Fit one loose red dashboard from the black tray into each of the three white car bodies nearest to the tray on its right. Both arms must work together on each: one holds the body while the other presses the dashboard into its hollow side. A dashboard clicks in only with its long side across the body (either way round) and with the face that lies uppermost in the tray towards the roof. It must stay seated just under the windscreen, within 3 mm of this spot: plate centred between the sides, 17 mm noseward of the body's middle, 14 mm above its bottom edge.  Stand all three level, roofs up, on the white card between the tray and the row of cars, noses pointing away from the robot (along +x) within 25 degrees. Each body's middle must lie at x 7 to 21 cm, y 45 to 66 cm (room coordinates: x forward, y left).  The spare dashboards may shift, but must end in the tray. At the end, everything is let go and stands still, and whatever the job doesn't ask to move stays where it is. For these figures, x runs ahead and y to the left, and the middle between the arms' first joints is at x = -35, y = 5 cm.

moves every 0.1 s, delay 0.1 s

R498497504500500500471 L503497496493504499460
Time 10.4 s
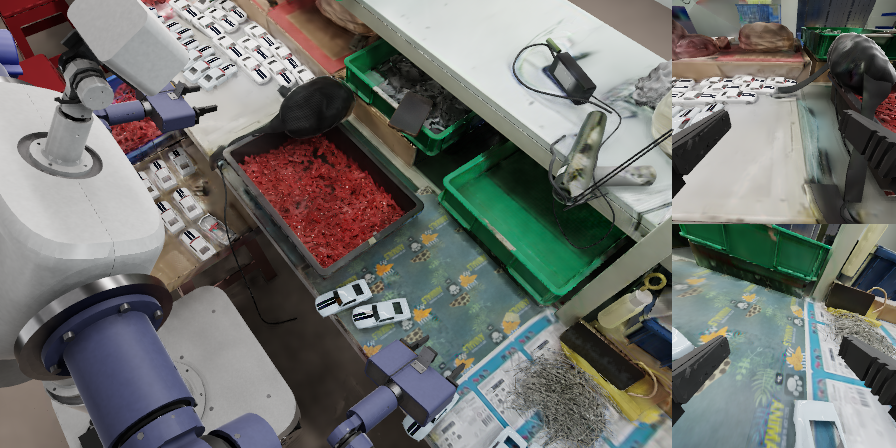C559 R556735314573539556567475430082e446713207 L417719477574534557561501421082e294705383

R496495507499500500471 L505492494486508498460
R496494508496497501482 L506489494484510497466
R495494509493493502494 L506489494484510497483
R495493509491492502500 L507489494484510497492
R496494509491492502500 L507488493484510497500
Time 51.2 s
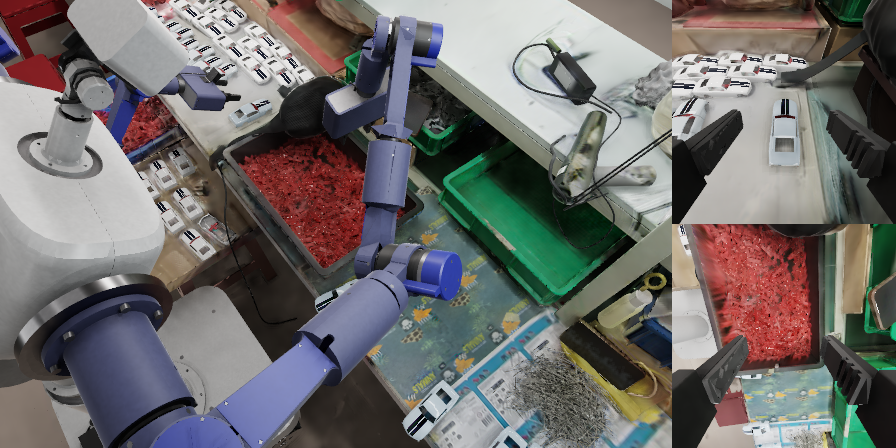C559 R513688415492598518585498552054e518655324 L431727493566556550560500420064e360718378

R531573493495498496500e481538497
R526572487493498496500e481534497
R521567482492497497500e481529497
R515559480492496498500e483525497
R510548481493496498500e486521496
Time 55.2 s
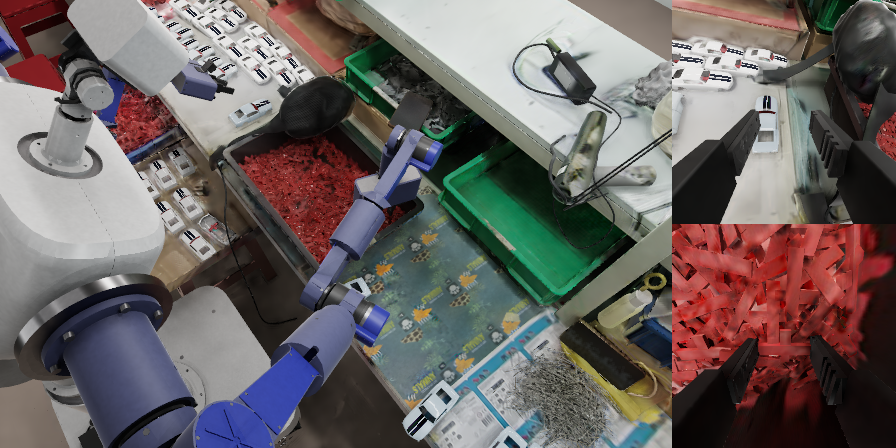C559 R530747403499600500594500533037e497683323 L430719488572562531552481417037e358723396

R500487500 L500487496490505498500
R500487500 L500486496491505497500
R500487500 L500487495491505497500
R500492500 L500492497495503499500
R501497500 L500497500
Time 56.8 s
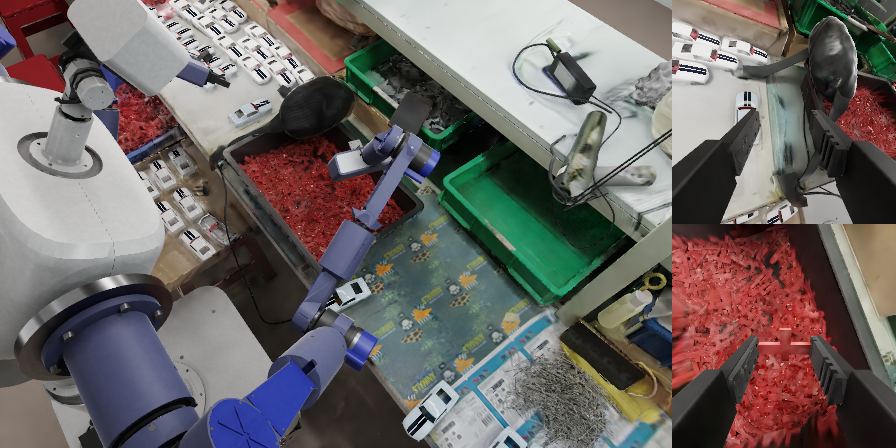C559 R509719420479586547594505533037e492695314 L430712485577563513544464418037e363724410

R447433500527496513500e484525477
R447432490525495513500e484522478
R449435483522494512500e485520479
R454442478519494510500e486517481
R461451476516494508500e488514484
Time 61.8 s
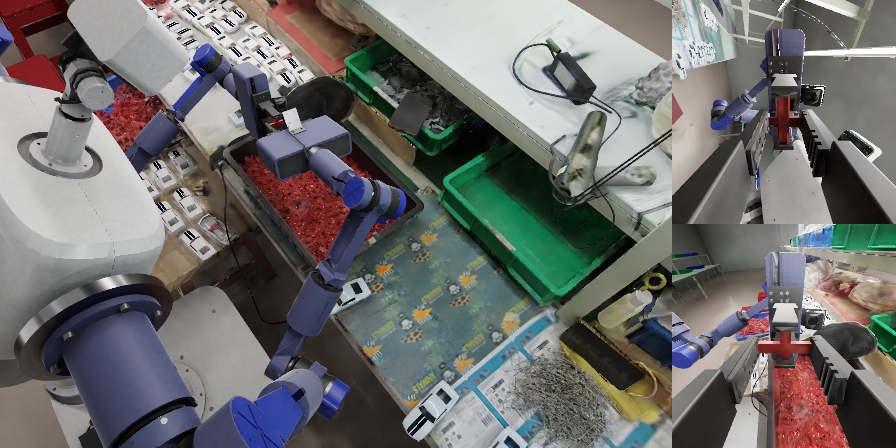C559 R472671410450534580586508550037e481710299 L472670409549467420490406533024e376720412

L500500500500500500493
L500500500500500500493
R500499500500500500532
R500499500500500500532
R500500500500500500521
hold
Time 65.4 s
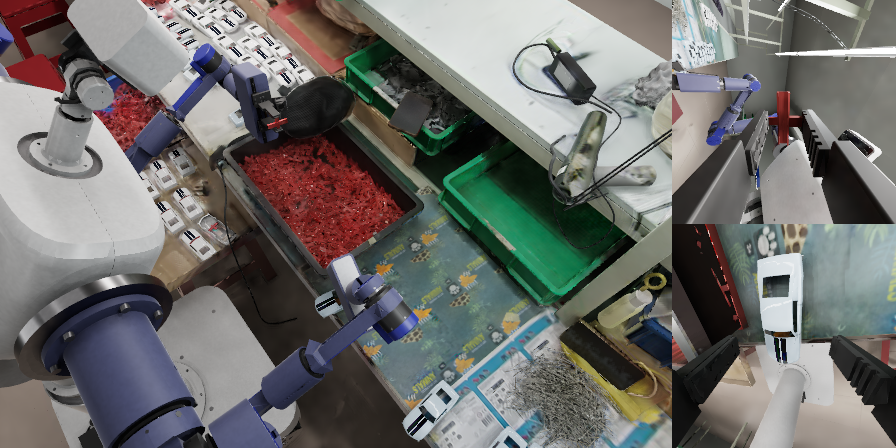C559 R506740345490594531540533414068e460722276 L472670409549467420490406533024e376720412

R491544514499497501500e470496504
R493523507e484498502
R497504502
hold
hold
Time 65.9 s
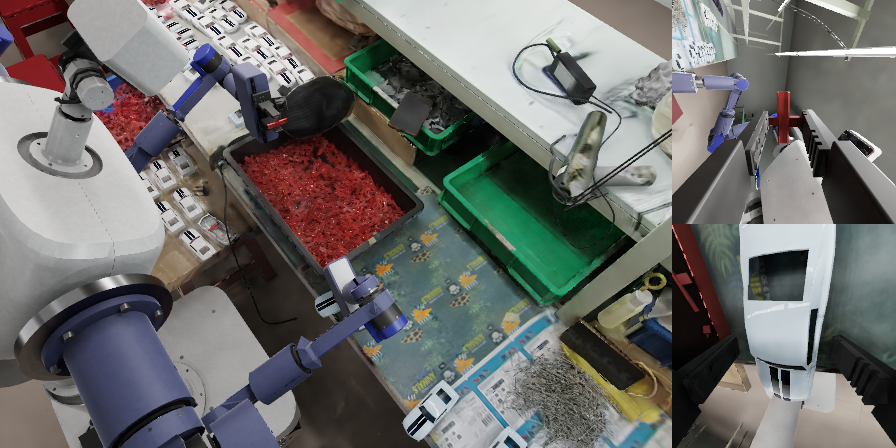C559 R504752350488595530542532415068e452721277 L472670409549467420490406533024e376720412

hold
R500502501500500500488
R500504501501500500488
R500503501500500500478
R500501500500500500483
R500500499500499500491
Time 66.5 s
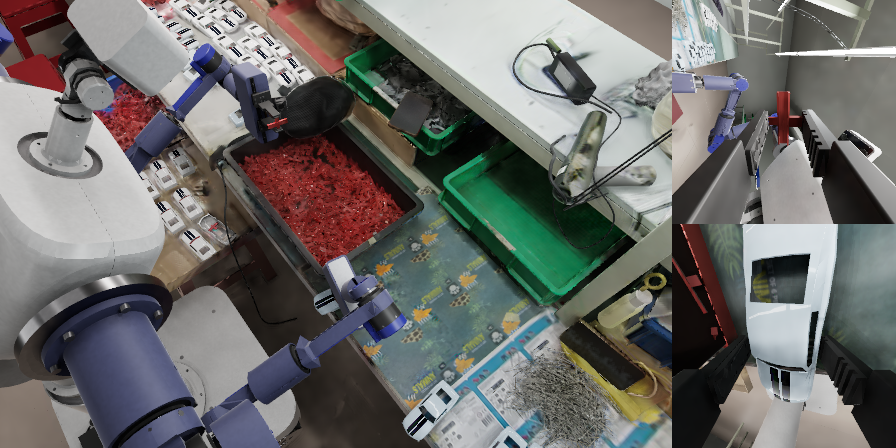C559 R504752351488594532542534416050e452721277 L472670409549467420490406533024e376720412

R500501499500500500492
R501496498499500500492
R502490496499500500493
R503487496
R502487497
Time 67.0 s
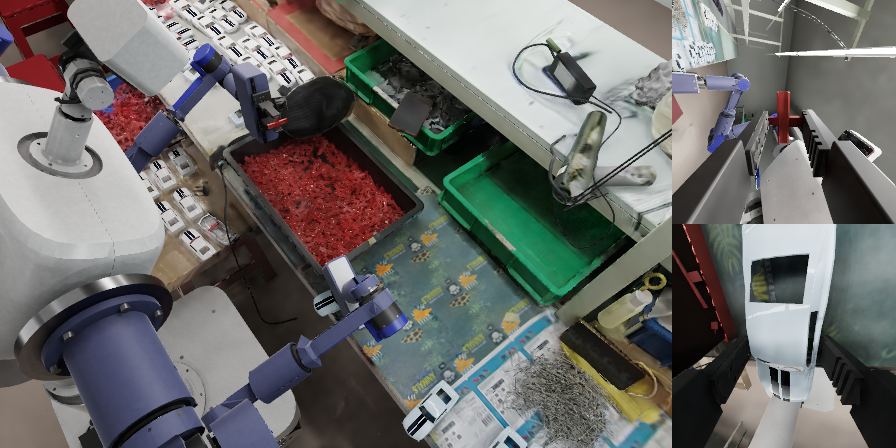C559 R504750350488594531543533416049e453721278 L472670409549467420490406533024e376720412

R502487498
R502488498
R502493499
R501498499
hold
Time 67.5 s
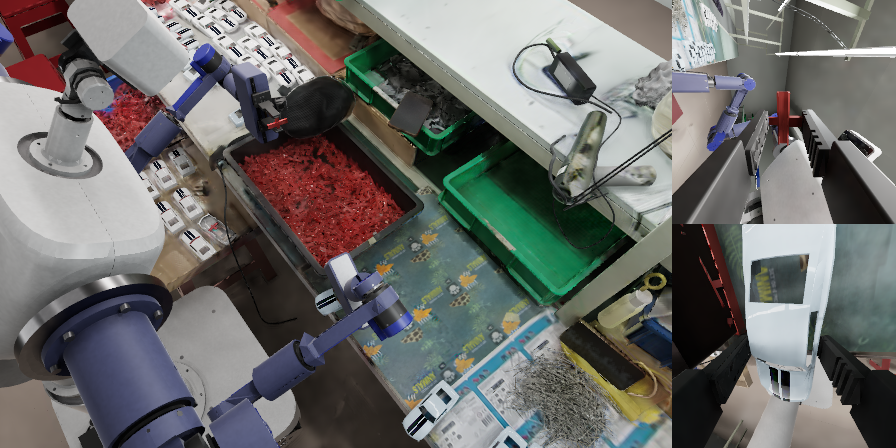C559 R505745348488594531543533416049e456721280 L472670409549467420490406533024e376720412

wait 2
R507482501503500498490e512501500
R518443499507499493490e541502499
R522418493508496488490e563499499
R515435490506496489490e554497500
R507472495503498494490e524498499
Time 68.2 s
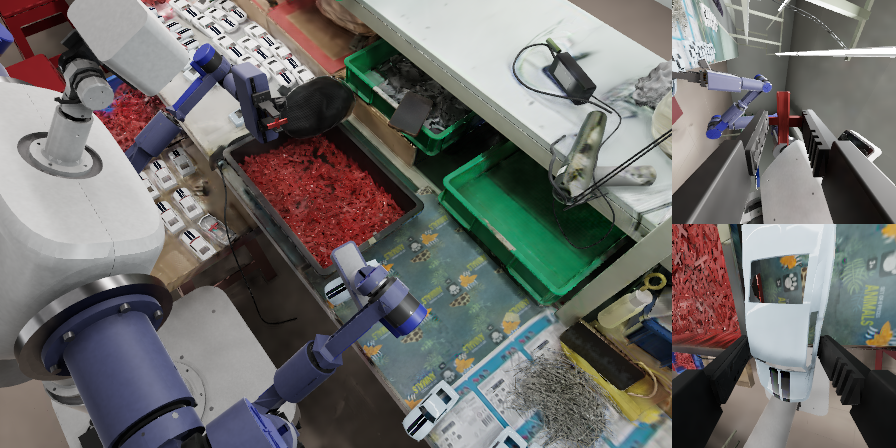C559 R511722347497592539549535420049e470721279 L472670409549467420490406533024e376720412

R502495499
hold
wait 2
R499498504501498500490e502499503
R496495515503491500490e504497507
R493490530507482499490e508495512
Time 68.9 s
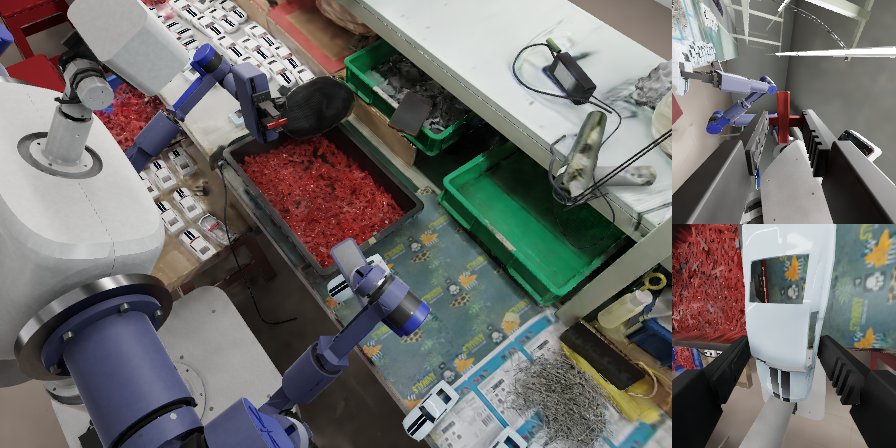C559 R511718347498591541553536423049e476720280 L472670409549467420490406533024e376720412

R488483543512475498490e510493516
R482476551516470498490e512490519
R476469557519466497490e514488523
R471462559522464496490e515485525
R467456558525464496490e515483527
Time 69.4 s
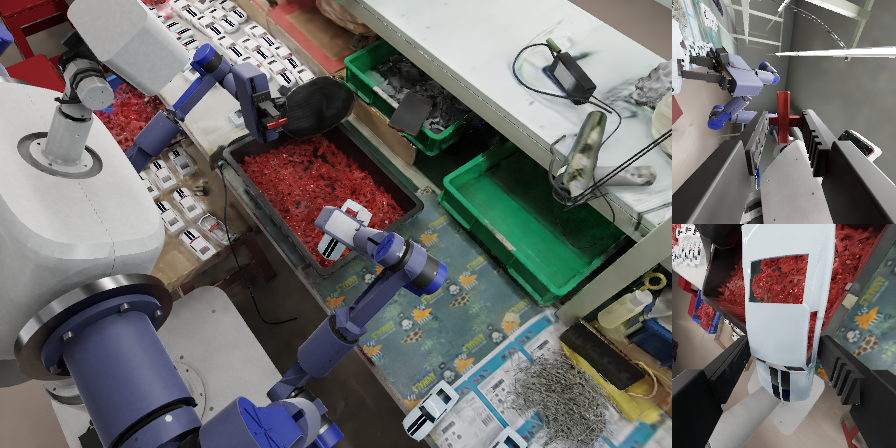C559 R502706372476578558585546473049e482715289 L472670409549467420490406533024e376720412

R465451554527466497490e515482527
R464448548527468498490e515481526
R465447540526471498490e514480525
R468448533525475498490e512481522
R473453526523480499490e510483519
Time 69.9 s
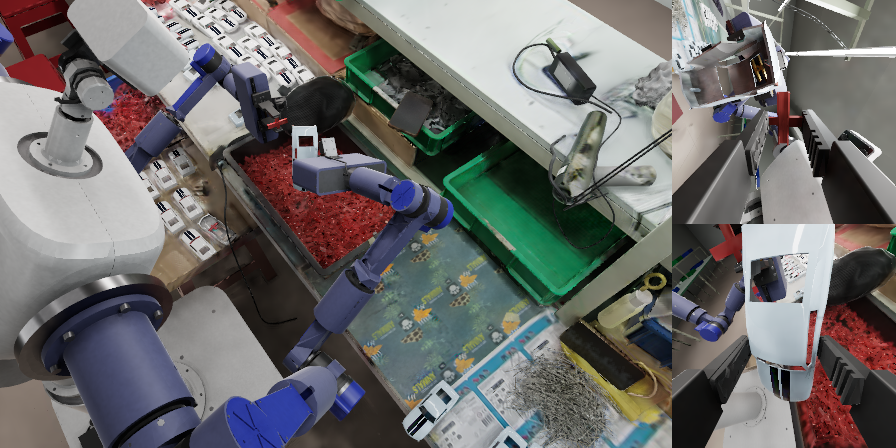C559 R484680398442549565581535547049e489706302 L472670409549467420490406533024e376720412

R478461520519485500490e507486515
R484471514514489501490e505489511
R490483507508493501490e503493506
R496493502503498500490e501497502
hold
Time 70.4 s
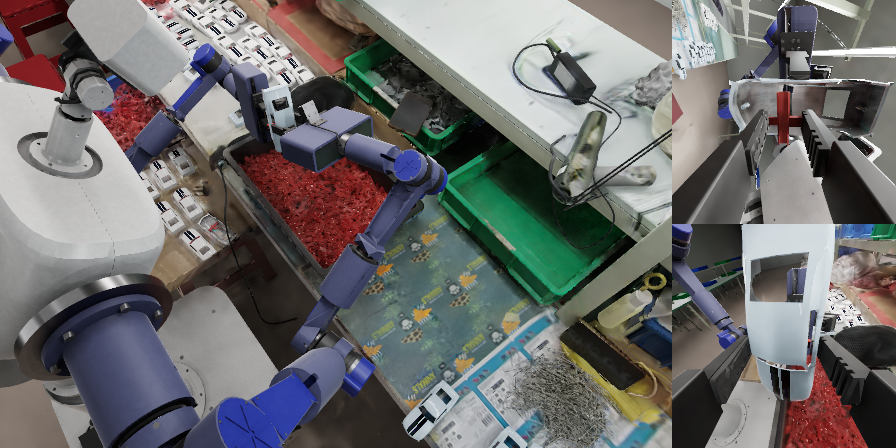C559 R476665405428533561569519570049e492700308 L472670409549467420490406533024e376720412

hold
hold
hold
L502499498500501499490
L504498496500502499490
L504497496501503499490
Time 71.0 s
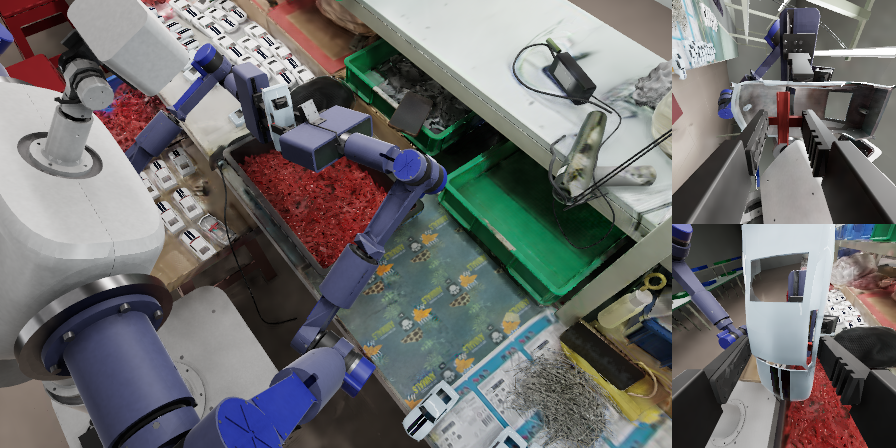C559 R476665405428533562569519570049e492700308 L473670409549466419490406533024e377719412

L502497496
L502498497
L502499497500501499490
L502498497
L503498497
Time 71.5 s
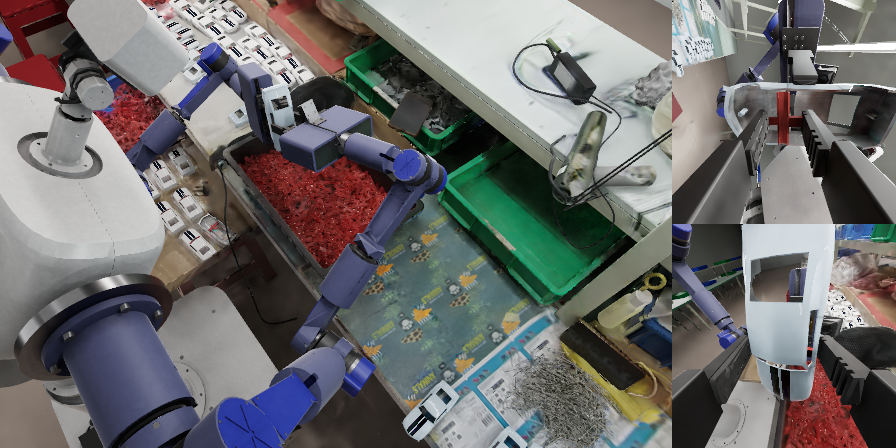C559 R476665405428533562569519570049e492700308 L474669407546466418490406532024e379719413

L502498497500501499490
L501499498
L502499498
L502499497
L502498496
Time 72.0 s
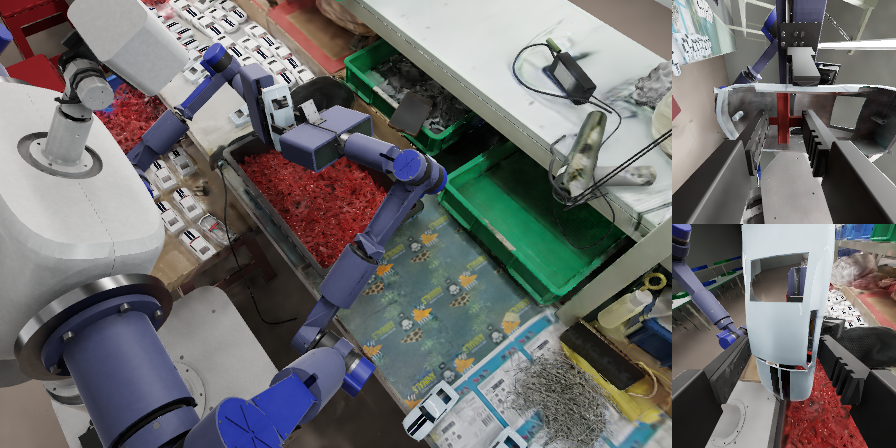C559 R476665405428533562569519570049e492700308 L475668406544466417489406533024e380718412

L502498496
L502499497
L501499498
L501499498
L501499498
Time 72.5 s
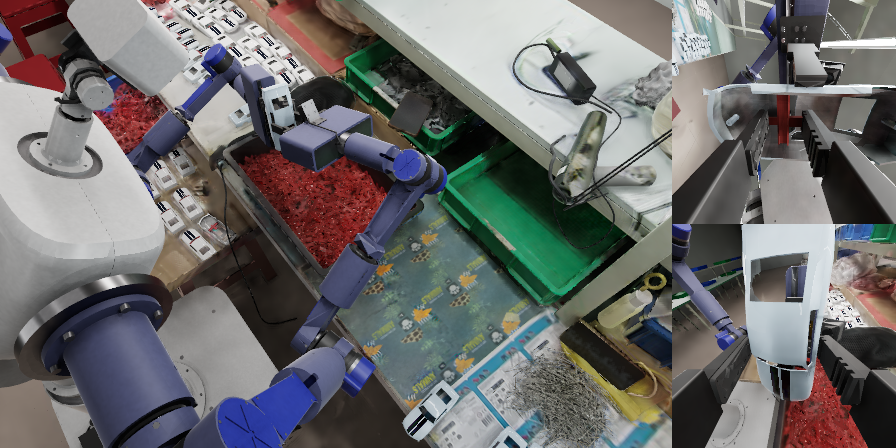C559 R476665406429533562569518570049e492700308 L476667404544466417489406533024e380718412

hold
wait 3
L501499500500500500514
L501499500500500500507
R502499498499500500490 L498502504
R503497495498500499490 L496505507
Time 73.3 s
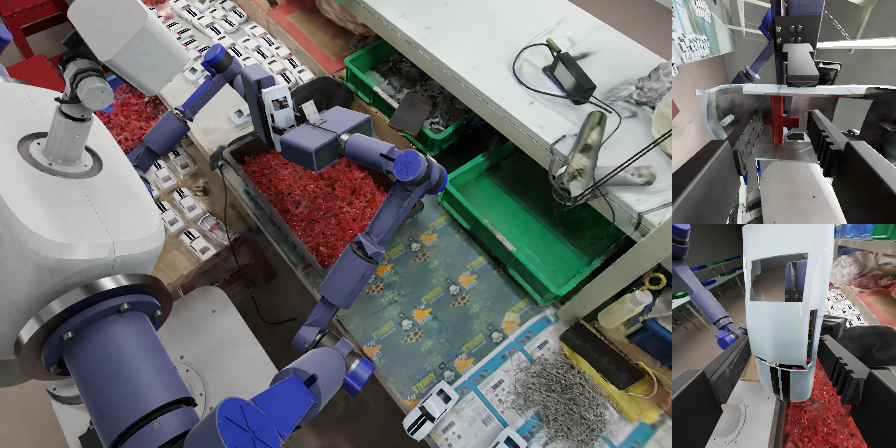C559 R476665405429533562569519570049e493700308 L476667404544466417489406533032e380718412

R504496492494499497490 L495505508
R505496492491499495490 L494505510
R505496492489499494490 L496503506510492481500
R505497492488499493490 L499501502520484463500
R505496493487499492490 L500500500523483459512
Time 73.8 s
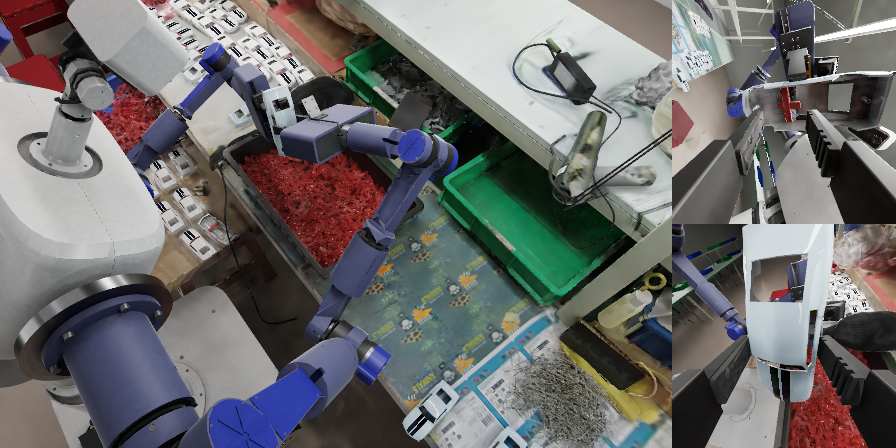C559 R477662401430546555569524568049e499694312 L474669408544466417467408521032e380718413

R504496494487499492490 L500500499523483459512
R503497495487499492490 L501499499522483458523
R503498496487499492490 L500499500522483458518
R502498497487499493490e522469508 L500499500522483459521
R502498498486499493490e523467506 L500500500522483459513
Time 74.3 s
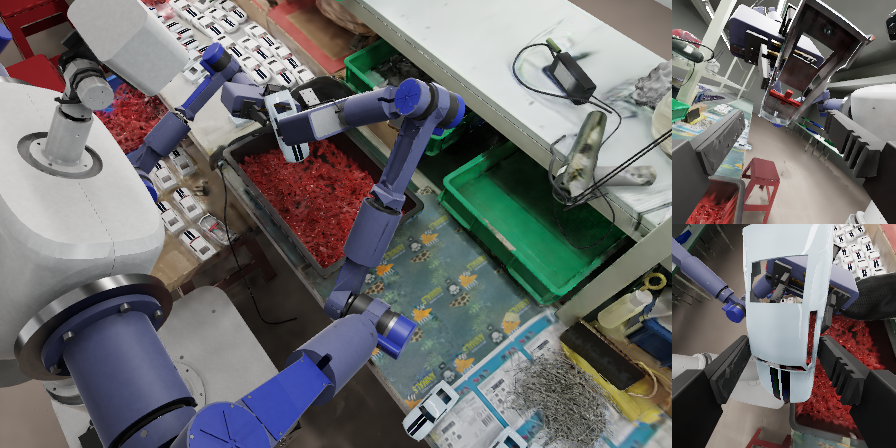C559 R479662398437567539572531562049e508680318 L474669408544466417412463469064e383717410

R503499498486499492490 L501498499518491479506
R501498499487499492490 L501495499514498501500
R500498500487499492490 L501494499514500507500e502498525
R500498500487499493490e512462508 L502494499513500507500e503497527
R500498500487499493490e513460506 L501495500513500506500
